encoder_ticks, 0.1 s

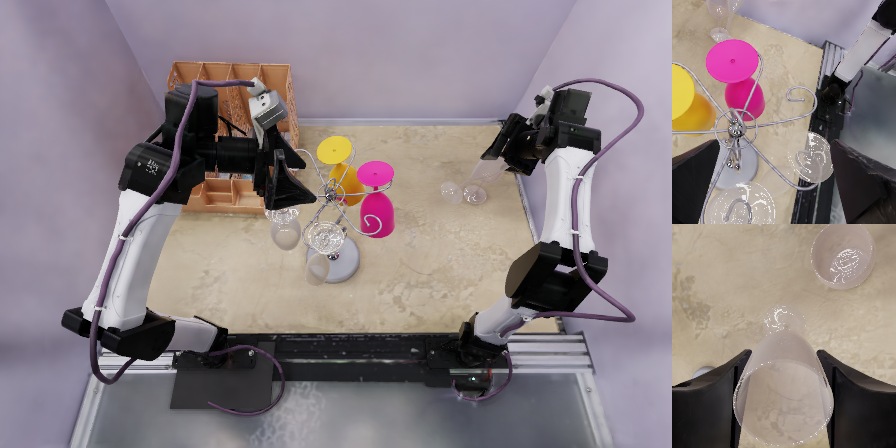R joints -18 94 100 -58 -17 13, 396 -366 263, 65 11 -75, -28 -89 -37, 51. L joints -23 79 108 -58 54 9, 218 67 435, 16 -94 -30, -94 -24 25, 89. Camera -161 11 951, 49 0 -87, 0 -100 0
1848,3118,3186,1391,1850,2198,51,1785,2946,3282,1383,2657,2150,89

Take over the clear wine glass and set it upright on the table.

1839,3081,3066,1422,2014,2067,11,1612,2971,3344,1228,2479,2324,89
